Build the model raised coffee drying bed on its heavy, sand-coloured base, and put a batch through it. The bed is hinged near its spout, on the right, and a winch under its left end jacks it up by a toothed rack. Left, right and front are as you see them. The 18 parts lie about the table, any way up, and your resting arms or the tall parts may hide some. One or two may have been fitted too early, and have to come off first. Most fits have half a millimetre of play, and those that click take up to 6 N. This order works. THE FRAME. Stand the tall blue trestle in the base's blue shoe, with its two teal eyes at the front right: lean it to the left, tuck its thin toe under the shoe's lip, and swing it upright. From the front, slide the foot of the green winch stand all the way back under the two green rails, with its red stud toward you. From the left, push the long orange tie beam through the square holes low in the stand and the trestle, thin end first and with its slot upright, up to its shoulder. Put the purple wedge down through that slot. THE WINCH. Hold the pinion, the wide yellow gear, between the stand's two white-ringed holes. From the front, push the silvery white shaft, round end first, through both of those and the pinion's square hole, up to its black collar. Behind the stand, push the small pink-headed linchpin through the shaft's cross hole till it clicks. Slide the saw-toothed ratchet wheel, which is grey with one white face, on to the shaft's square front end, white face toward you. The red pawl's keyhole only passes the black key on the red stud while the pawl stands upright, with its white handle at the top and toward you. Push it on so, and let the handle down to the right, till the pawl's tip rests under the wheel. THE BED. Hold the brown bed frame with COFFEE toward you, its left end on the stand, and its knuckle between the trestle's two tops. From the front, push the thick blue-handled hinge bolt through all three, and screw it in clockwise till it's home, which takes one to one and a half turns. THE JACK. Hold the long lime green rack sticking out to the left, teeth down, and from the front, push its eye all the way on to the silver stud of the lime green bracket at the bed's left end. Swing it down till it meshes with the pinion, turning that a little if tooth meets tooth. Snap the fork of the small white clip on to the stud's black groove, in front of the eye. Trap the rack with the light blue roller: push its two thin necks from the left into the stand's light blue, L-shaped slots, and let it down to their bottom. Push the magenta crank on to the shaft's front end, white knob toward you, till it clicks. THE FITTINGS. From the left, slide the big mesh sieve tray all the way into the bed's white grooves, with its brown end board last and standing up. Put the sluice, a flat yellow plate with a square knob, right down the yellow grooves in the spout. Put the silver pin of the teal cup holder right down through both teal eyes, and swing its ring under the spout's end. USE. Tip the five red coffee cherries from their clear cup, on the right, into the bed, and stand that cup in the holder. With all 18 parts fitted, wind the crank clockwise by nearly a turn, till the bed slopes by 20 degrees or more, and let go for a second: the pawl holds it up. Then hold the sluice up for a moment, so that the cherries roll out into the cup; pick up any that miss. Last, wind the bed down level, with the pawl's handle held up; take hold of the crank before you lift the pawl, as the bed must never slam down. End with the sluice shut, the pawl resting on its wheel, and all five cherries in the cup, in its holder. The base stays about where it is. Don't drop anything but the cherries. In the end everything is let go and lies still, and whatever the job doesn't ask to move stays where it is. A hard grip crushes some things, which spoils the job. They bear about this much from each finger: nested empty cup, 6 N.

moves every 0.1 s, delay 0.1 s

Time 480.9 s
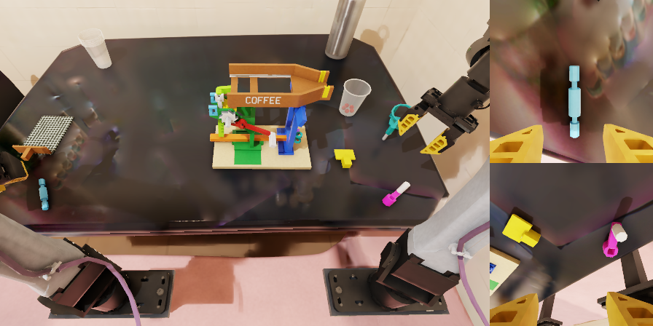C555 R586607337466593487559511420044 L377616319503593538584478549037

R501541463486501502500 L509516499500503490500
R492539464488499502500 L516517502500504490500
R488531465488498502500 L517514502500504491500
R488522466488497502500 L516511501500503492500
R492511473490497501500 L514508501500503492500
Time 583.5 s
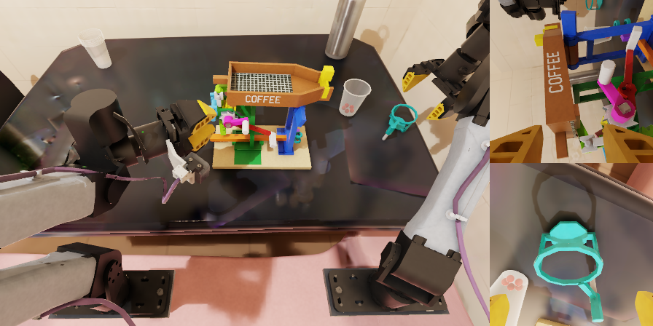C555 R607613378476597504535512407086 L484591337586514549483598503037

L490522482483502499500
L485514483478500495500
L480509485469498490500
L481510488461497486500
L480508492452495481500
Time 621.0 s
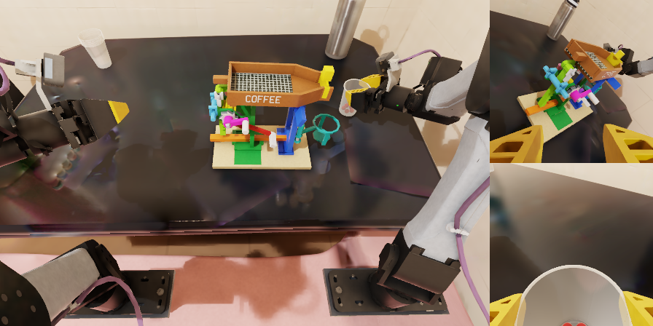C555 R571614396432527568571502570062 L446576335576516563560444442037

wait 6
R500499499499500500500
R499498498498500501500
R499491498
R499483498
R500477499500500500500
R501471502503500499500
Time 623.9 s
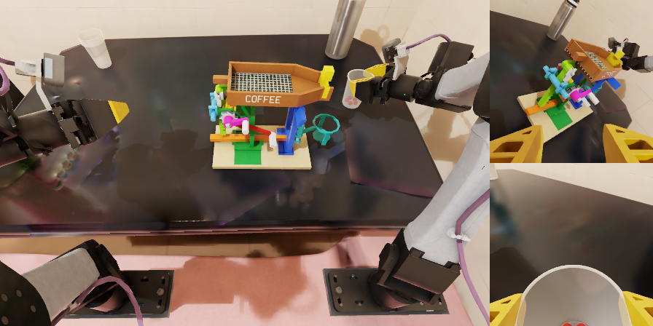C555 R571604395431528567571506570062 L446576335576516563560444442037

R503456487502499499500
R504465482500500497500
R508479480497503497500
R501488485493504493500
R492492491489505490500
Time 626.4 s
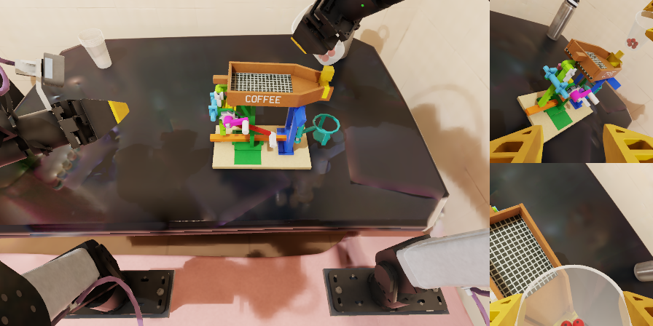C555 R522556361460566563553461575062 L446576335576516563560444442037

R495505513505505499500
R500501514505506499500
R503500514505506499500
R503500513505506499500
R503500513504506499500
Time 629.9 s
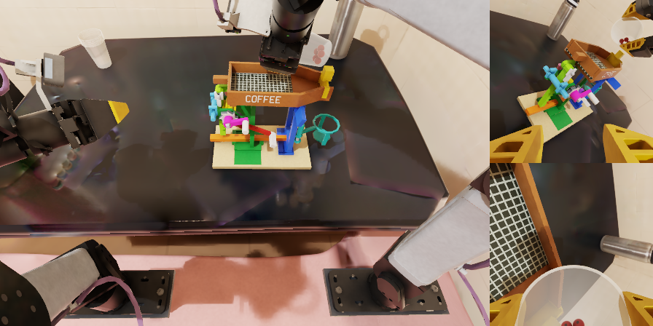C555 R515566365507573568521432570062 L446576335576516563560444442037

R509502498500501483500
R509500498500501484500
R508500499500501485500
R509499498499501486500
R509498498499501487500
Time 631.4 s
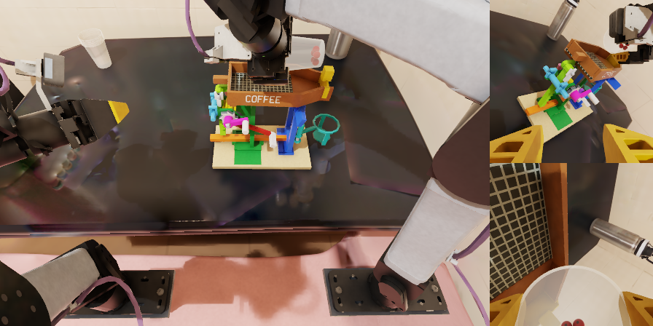C555 R514571365528568568501429570062 L446576335576516563560444442037

R510492497499500487500
R509492497499500487500
R509493497499500488500
R508493498499500489500
R509494498499500490500
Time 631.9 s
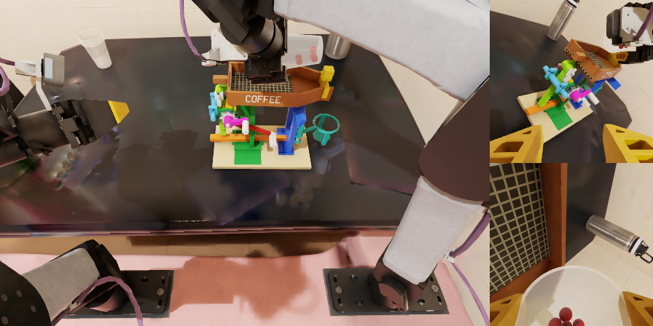C555 R513570365531566569497428570062 L446576335576516563560444442037

R509494498499500491500
R510494498499500491500
R510494498499500492500
R509494498499500492500
R509494498498500492500
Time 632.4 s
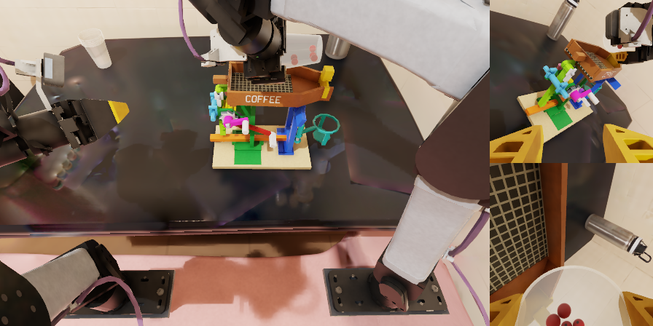C555 R513570365532565569496428570062 L446576335576516563560444442037

R508495498498500493500
R507497497499500494500
R505500497499500496500
R503500498
hold
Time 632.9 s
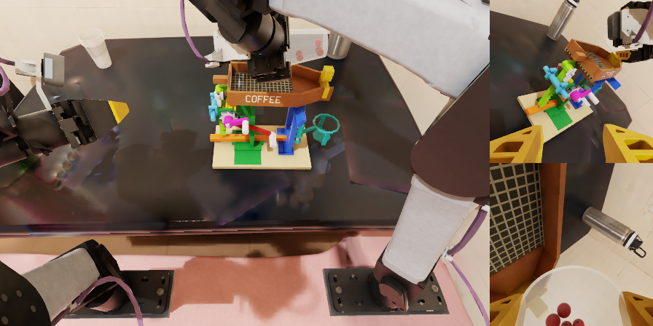C555 R515568365536564568491430570062 L446576335576516563560444442037

hold
hold
hold
hold
hold
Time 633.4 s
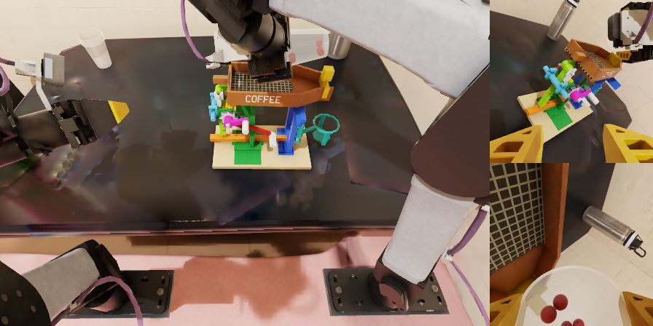C555 R515568365536564568491430571062 L446576335576516563560444442037

hold
hold
hold
hold
hold
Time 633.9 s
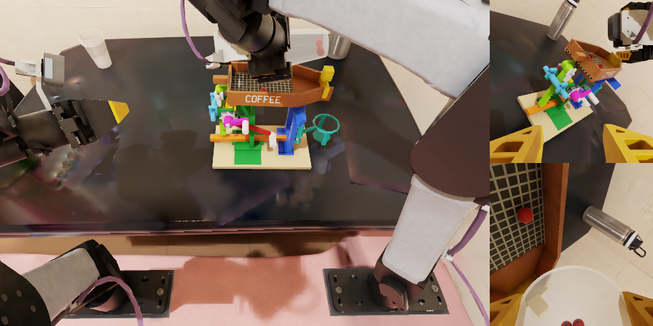C555 R515568365536564568491430571062 L446576335576516563560444442037

hold
hold
hold
hold
hold
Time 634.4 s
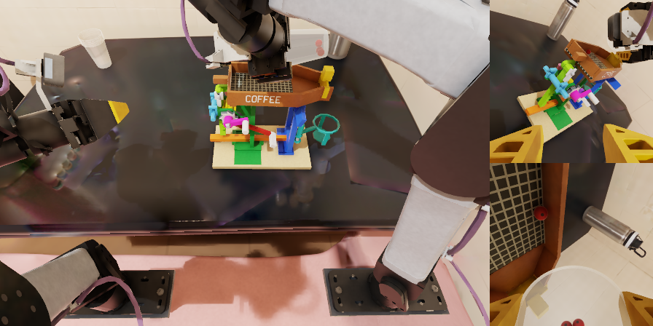C555 R515568365536564568491430571062 L446576335576516563560444442037

hold
hold
hold
hold
hold
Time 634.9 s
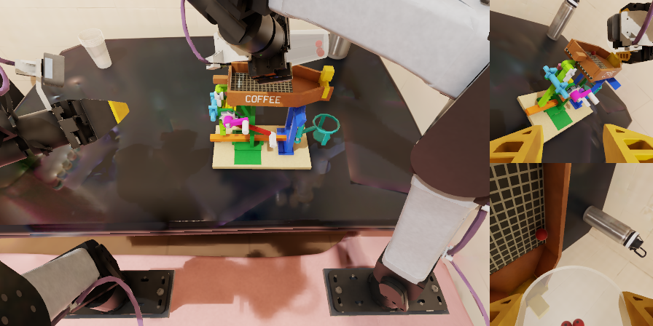C555 R515568364537564568491430571062 L446576335576517563560444442037

hold
hold
hold
hold
hold
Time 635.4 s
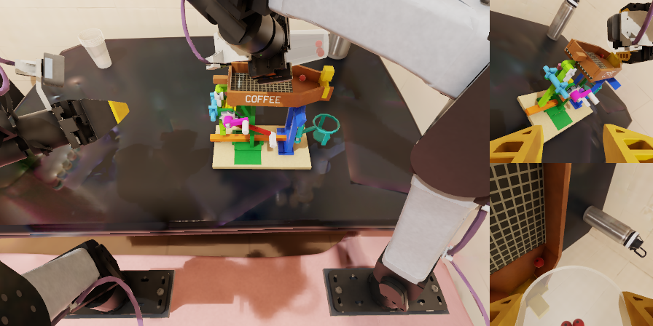C555 R515569364537564568491430571062 L446576335576517563560444442037

hold
hold
hold
hold
hold
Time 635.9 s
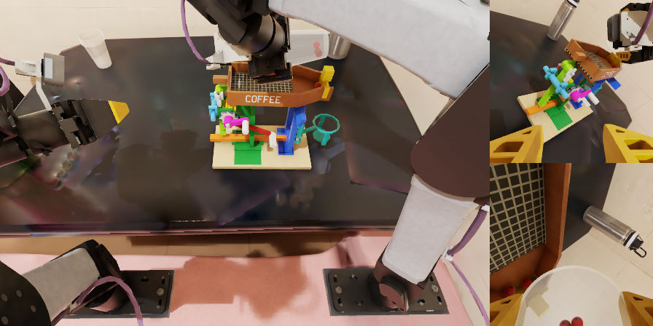C555 R515569364537564568491430571062 L446576335576516563560444442037

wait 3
R500497502502501499500
R501495503504501498500
R501493503506500496500
R501491503507500495500
R501490503508500494500
R501486504510500495500
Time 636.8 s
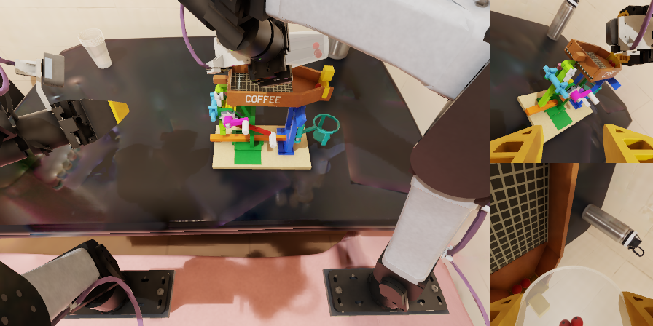C555 R515569364539561569487430570062 L446576335576516563560444442037

R502485504510500494500
R502483504510500493500
R500481505510500493500
R499482504509500493500
R499485504508500495500
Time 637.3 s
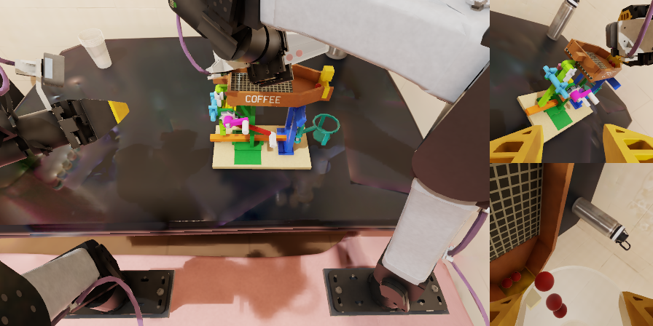C555 R515567364542554573479428566062 L446576335576516563560444442037

R498487505507500496500
R499489505506501497500
R499490505506501498500
R498491505505501499500
R498492505505501499500
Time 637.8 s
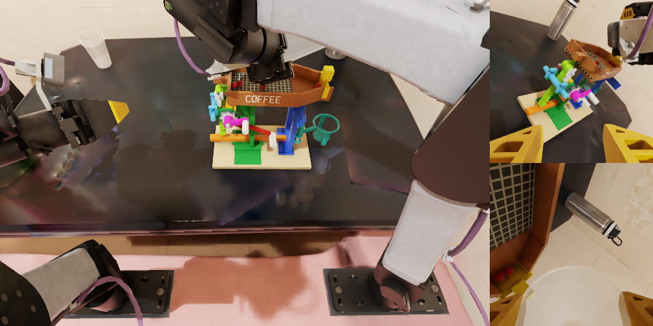C555 R515565364544550575476427563062 L446576335576516563560444442037

R498493505504501500500
R497495504503500501500
R497497504
R498500502
R498501501
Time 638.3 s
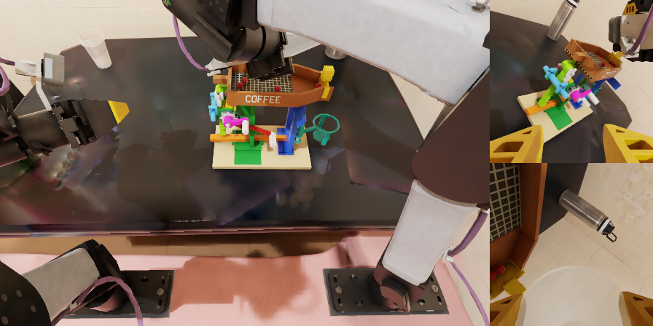C555 R515563365544547576476424561062 L446576335576517563560444442037

hold
hold
R499502501
R499502500
R499502500
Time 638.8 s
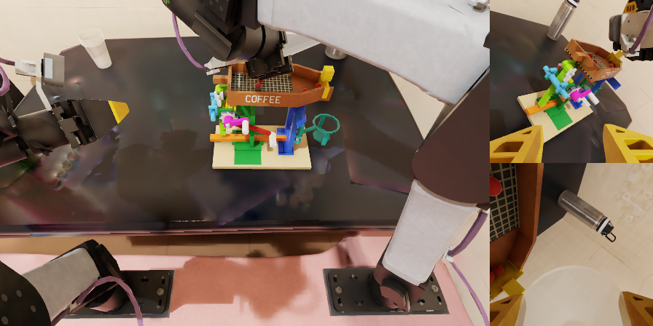C555 R515563365544547576476424561062 L446576335576517563560444442037

R500503500
R500502500
R500502500
R500502500
hold
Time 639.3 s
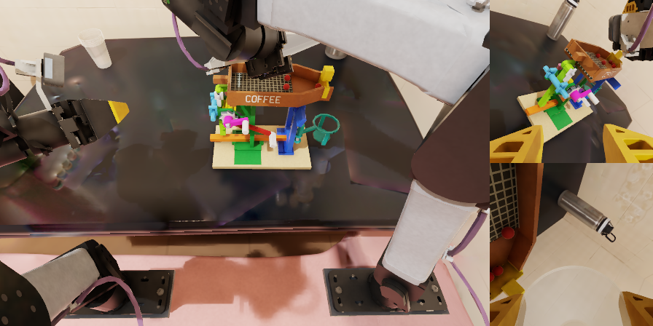C555 R515563365544547576476424561062 L446576335576517563560444442037

hold
hold
hold
hold
hold
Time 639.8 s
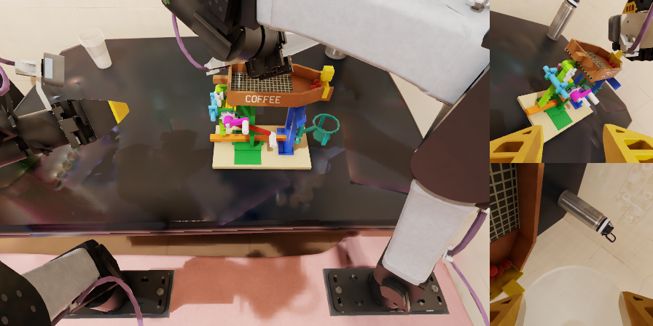C555 R515563365544547576476424561062 L446576335576517563560444442037

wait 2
R502500498498500498500
R505499496497500496500
R503493495493499498500
R501487495490498501500
R501491500484499511500
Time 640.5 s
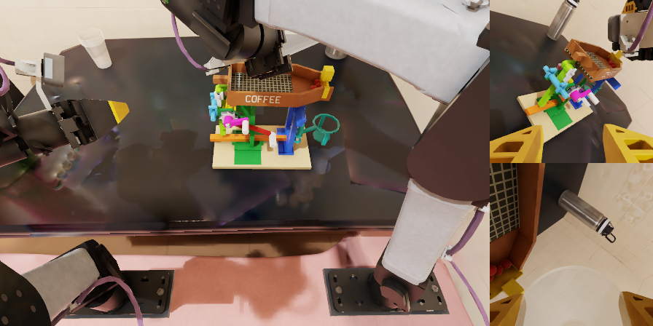C555 R513561365543549576476425562062 L446576335576516563560444442037

R505501503478499518500
R511514509472501526500
R515523512469501531500
R516523513471501533500
R514520512475500534500
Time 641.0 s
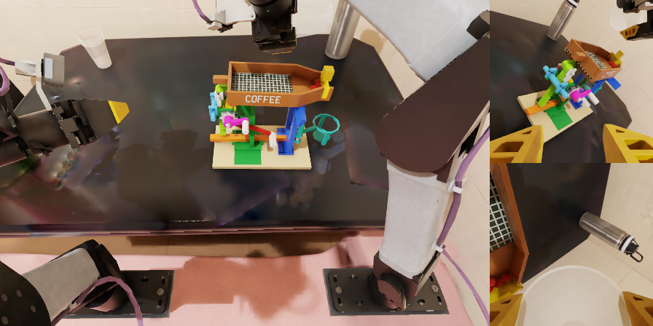C555 R518560374526575561503437577062 L446576335576516563560444442037

R507515509479498533500
R502511506482497532500
R498508505485496532500
R498507504487495531500
R499505504489495530500
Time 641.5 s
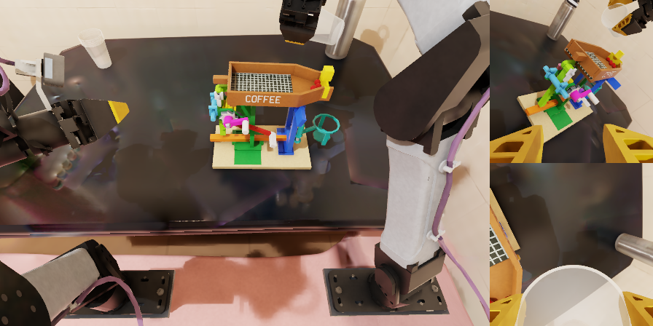C555 R525564381498589546526456586062 L446576335576516563560444442037

R498502506491495530500
R497501509494495531500
R497499512496494532500
R499497514498494535500
R500492514501493537500
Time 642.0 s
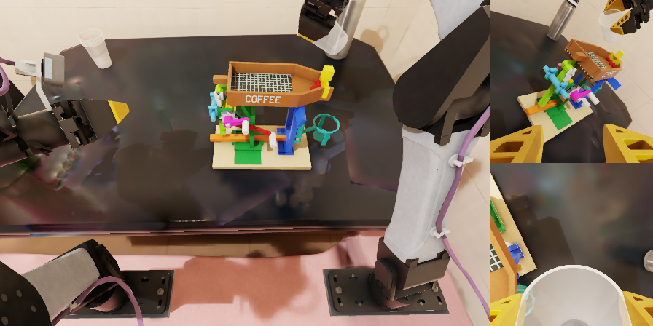C555 R531566386470588538538475589062 L446576335576516563560444442037

R505489513504492540500
R508482510509490543500
R518479501513491546500
R526475492517493546500
R529475480520495545500
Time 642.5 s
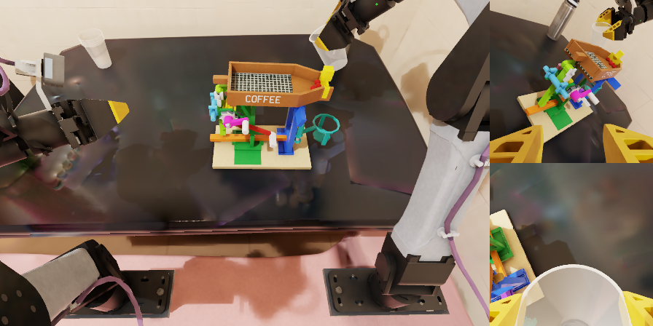C555 R544577390436568535547499588062 L446576335576516563560444442037

R529477474523496543500
R524480468523496539500
R521482465523496536500
R515485463521497530500
R510489460518497526500
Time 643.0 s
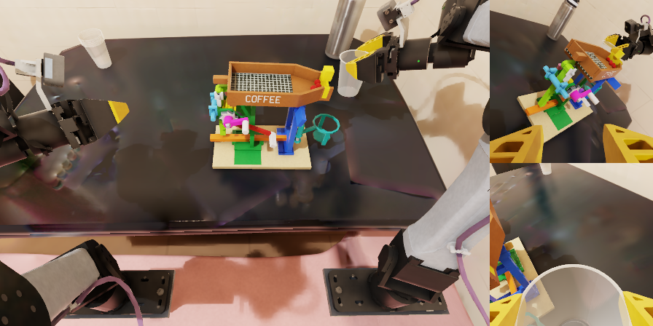C555 R558585379418532548553509584062 L446576335576516563560444442037

R503488464515497521500
R498487468513496517500
R495484476512496512500
R494482481511496509500
R491481485509496507500
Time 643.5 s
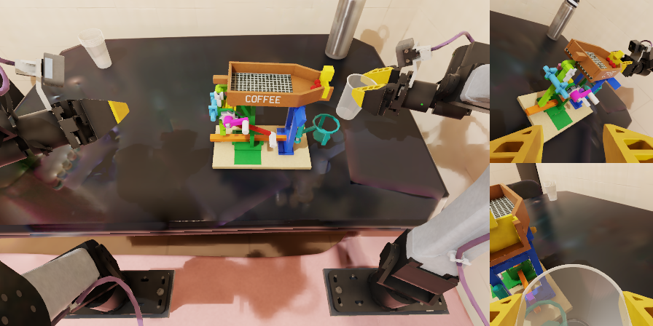C555 R559591369416515552554512583062 L446576335576516563560444442037

R488481487508495506500
R486483486506495506500
R484486484505494506500
R484487483504494505500
R485486484503493504500
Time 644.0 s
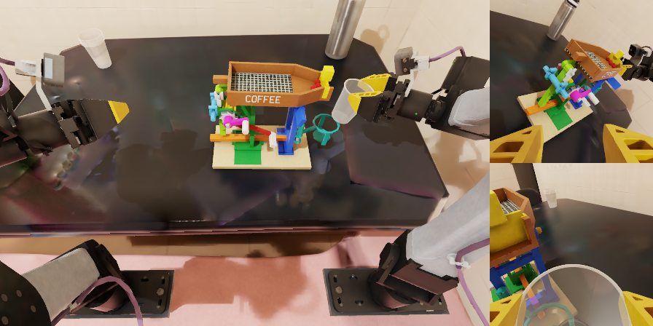C555 R557593367416510554555514582062 L446576335576517563560444442037

R489484486504493503500
R490484486504494503500
R491486487503494503500
R491486487503494503500
R492486488503494502500
